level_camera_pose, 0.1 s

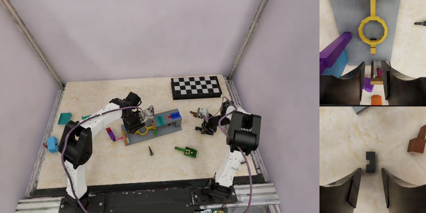R 247 962 502, -69 71 17, 25 1 97, 45. L -148 906 471, 27 96 9, 30 0 -95, 37. Camera 983, 0 83 56, 100 0 0
R562741376431571517525501597045 L463727368527596509530500405037

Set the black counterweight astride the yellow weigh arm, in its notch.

R562741375431570517524500597046 L463727368527596508530500405037
